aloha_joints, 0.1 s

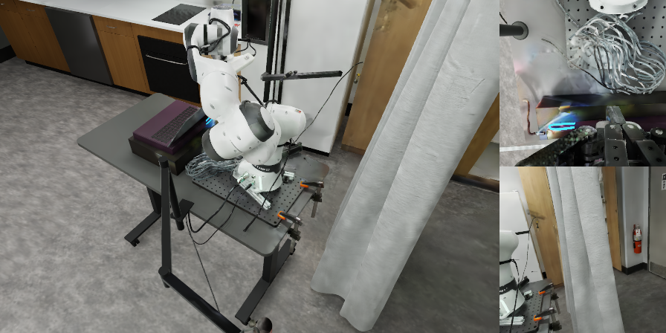R joints 110 -76 38 -154 39 85 -52, 56 268 365, 0 5 -100, -100 4 0, 0. Camera -857 -468 1075, 60 39 -70, 55 -84 0
[1.916, -1.329, 0.659, -2.692, 0.675, 1.479, -0.906, 0.00]

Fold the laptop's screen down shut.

[1.983, -1.346, 0.738, -2.780, 0.787, 1.573, -0.957, 0.00]
